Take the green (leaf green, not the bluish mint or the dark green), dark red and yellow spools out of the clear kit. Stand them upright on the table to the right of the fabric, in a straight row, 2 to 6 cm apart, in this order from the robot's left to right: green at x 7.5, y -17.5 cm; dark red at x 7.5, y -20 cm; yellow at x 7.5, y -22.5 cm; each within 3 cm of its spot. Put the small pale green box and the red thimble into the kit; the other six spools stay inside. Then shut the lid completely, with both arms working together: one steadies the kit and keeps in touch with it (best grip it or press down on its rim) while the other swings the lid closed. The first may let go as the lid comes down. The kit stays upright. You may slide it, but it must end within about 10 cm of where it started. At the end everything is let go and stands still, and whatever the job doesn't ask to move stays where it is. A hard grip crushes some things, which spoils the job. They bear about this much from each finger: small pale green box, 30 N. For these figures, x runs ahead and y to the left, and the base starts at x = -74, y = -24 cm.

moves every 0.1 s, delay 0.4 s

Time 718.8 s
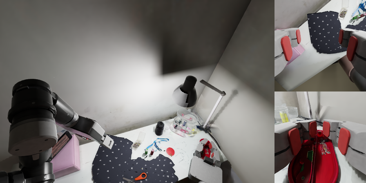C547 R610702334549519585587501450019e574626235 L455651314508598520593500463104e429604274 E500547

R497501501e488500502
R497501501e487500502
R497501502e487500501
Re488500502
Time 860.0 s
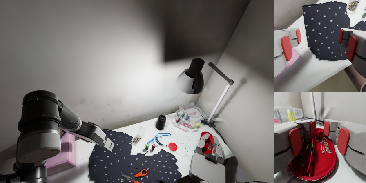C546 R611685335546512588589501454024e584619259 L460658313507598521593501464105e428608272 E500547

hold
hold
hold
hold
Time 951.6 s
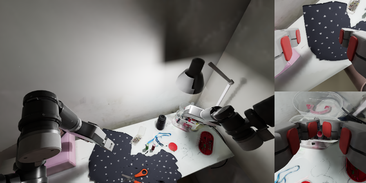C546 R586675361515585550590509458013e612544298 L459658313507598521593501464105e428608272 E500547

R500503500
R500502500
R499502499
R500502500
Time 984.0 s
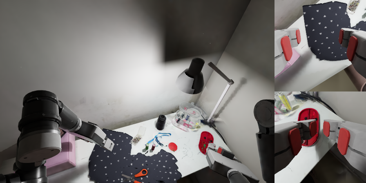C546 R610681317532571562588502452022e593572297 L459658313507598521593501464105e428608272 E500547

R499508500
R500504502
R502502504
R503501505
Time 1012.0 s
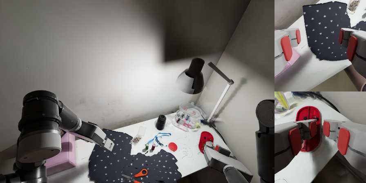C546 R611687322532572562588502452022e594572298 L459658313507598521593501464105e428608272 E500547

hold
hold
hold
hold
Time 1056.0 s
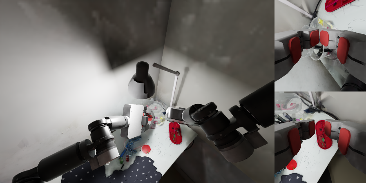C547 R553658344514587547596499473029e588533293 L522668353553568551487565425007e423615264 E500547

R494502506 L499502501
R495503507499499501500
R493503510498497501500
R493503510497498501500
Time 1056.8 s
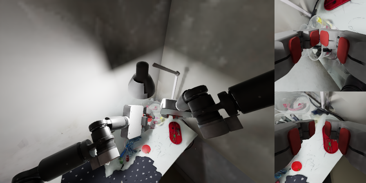C547 R547660352509591541598500479029e588537295 L522671354552568551487565425007e423615264 E500547

R495502506 Le504501496
R496503505499500500500 Le504500496
R496505505
R497505504499499500500
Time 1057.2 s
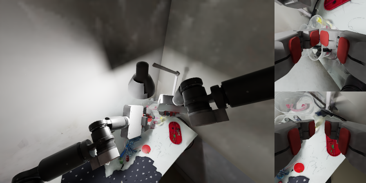C547 R544662356507592538598500482029e587540296 L522671354552568551487565425007e423615264 E500547

R497505504e494500499
R497504504e493499498
R498503503
R498503503499499500500
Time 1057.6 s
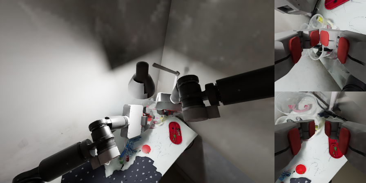C547 R542663359506593537599501483029e586542297 L521671354552568551488565425007e424615264 E500547

R498503503
R498502503
R498502502
R498502502
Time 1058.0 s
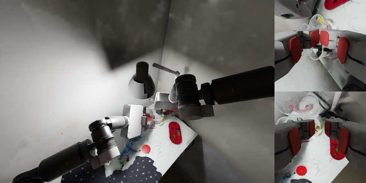C547 R541665360505593536599500484029e583543296 L521671354552568551488565425007e424615263 E500547

R499502502
R499502501
R499502501e496497498
R499502501e496496498
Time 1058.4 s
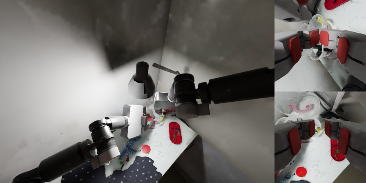C547 R540666362505593536599500484029e582545297 L521671354552568551487565425007e424615263 E500547

hold
R500501501
R499502501
R499502501
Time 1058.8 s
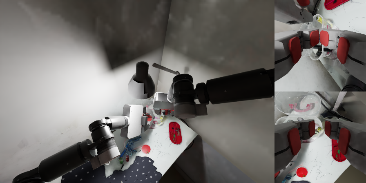C547 R539667362505593535599501484029e581545296 L521671354552568551487565425007e424615263 E500547

R500502501
R499502501499500501500
R499502501
R500502501
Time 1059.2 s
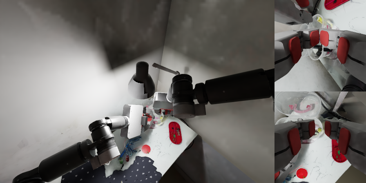C547 R539668362505593535599501484029e580545296 L521671354552568551487565425007e424615263 E500547

hold
hold
hold
hold
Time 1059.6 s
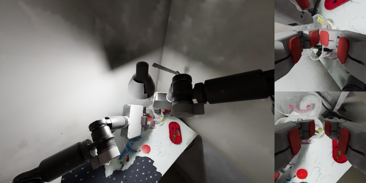C547 R539669363505594535599501484029e580546296 L521671354552568551487565425007e424615263 E500547

L501502500
L501505500
L500505500
L500505500
L500504500
L500503500
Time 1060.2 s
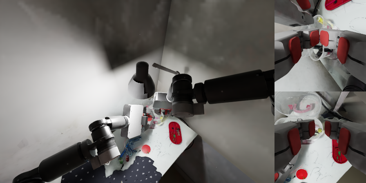C547 R539669363505594535599501484029e580547296 L522671354552568551488566426007e424615263 E500547

L500503500
L500503500
L500502500
L500503500
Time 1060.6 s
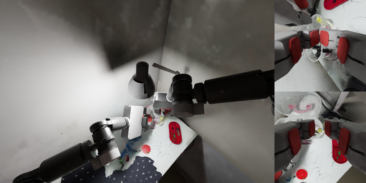C547 R539669363505594535599501484029e580547296 L522672354553568551487566426007e424615263 E500547

L500503500
L499502500
L500502500
L500502500
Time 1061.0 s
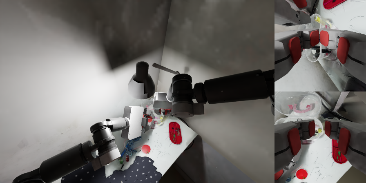C547 R539669363505594535599501484029e580547296 L522673354553568551487566426007e424615263 E500547

L499502500
L500502500
L500503500
L500503500
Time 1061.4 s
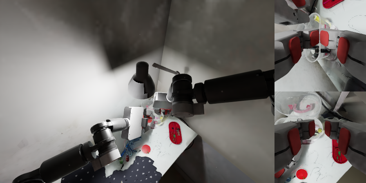C547 R539669363505594535599501484029e580547296 L522674354553568551487566426007e424616263 E500547

L500502500
L500502500
hold
hold
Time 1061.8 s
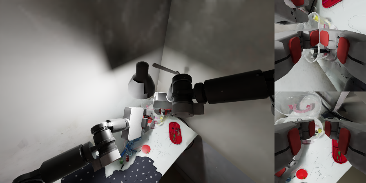C547 R539669363505594535599501484029e580547296 L522675354553568551487566426007e424616262 E500547

hold
hold
hold
L499501500
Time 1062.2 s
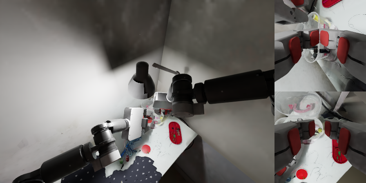C547 R539669363505594535599501484029e580547296 L522676355553568551488566426007e424616262 E500547

L500502500
L500502500
L500502500
L500503500
L499503500
L499502500
L499503499
L499503499
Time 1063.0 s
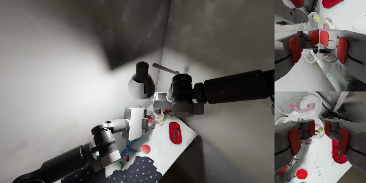C547 R539669363505594535599501484029e580547296 L523676355553567552488566426007e424616262 E500547

hold
hold
hold
hold
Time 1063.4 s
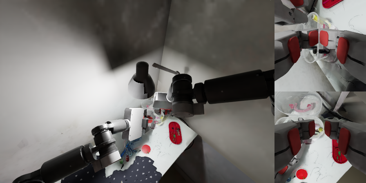C547 R539669363505594535599501484029e580547296 L523676355554567552488567426007e424616262 E500547

R500500500500500500506
R500500500500500500506 L499502499
L499503498
L499503498
L498503499
L498503499
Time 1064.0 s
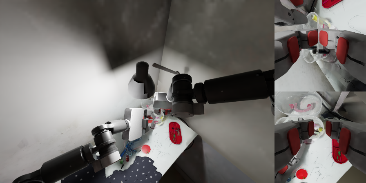C547 R539669363505594535599501484034e580547296 L523677355554567552488567426007e424616262 E500547

L498504498
L499503498
L499503499
L499502499
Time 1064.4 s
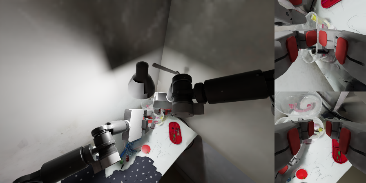C547 R539669363505594535599501484034e580547296 L523677354554567552488567427007e423617261 E500547

hold
hold
hold
hold
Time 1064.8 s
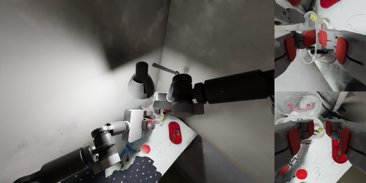C547 R539669363505594535599501484034e580547296 L523678354554567552488567427007e423617261 E500547

hold
hold
hold
hold
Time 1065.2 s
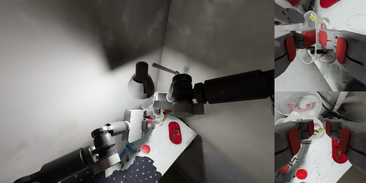C547 R539669363505594535599501484034e580547296 L523678354554567552488567426007e423617261 E500547

hold
hold
hold
hold
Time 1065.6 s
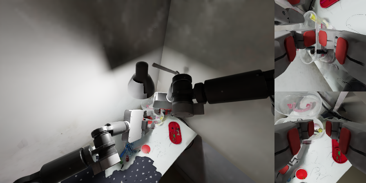C547 R539669363505594535599501484034e580547296 L523678354554567552488567426007e423617261 E500547

hold
hold
hold
hold
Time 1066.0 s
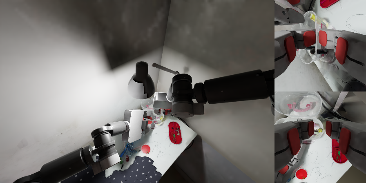C547 R539669363505594535599501484034e580547296 L523678354554567552488567426007e423617261 E500547

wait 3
R500502499
R501505499
R501505500
R501505500500501500500
R500502500
R500502500
R500503500
R500503499
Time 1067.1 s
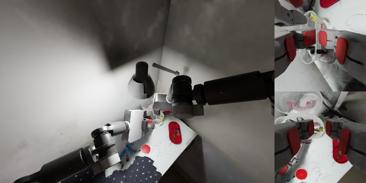C547 R539671362504594534599501484034e580547297 L523678354554567552488567426007e423617261 E500547

R501503500
R501503500
R500502500
R500502500
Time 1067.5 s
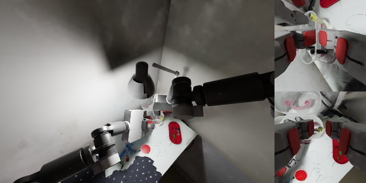C547 R539672362505594534599501484034e580548297 L523678354554567552488567426007e423617261 E500547

R500502500
R500502500500501500500
R500502500
R500502499
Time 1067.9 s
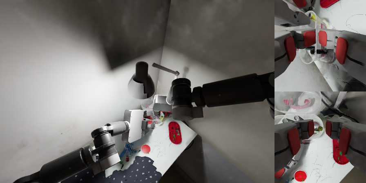C547 R539673362504594534599501484034e580549297 L523678354554567552488567426007e423617261 E500547

R500502499
R500502500
R500502500
R500502500
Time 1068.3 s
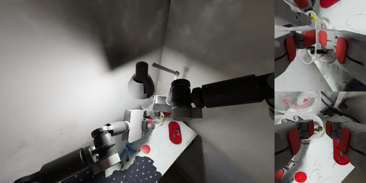C547 R539674362505594534598501483034e580550297 L523678354554567552488567426007e423617261 E500547

hold
hold
hold
hold
